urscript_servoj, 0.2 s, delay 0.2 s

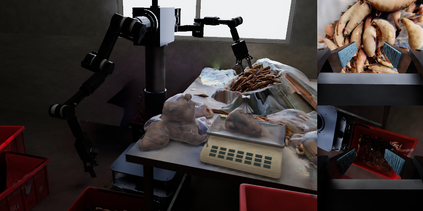R joints 72 -64 -45 25 87 -118, 17 -773 -128, 13 25 -96, 37 -91 -19, 68. L joints 0 42 -83 104 -70 13, 642 331 191, 40 -1 -91, 70 65 30, 63. Torso joints 297. Base. Camera 707 -1780 641, -31 89 -34, 94 33 0
servoj([1.2630, -1.1191, -0.7804, 0.4290, 1.5169, -2.0643]) # right
rq_move(49) # right
servoj([0.0033, 0.7302, -1.4449, 1.8109, -1.2241, 0.2198]) # left
rq_move(64) # left
set_torso([0.297])
set_base([0.000, 0.000, 0.0000])

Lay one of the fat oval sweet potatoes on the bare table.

rq_move(43) # right
servoj([0.0366, 0.7558, -1.4063, 1.8284, -1.1937, 0.2240]) # left
rq_move(95) # left
set_base([0.000, 0.000, -0.0004])
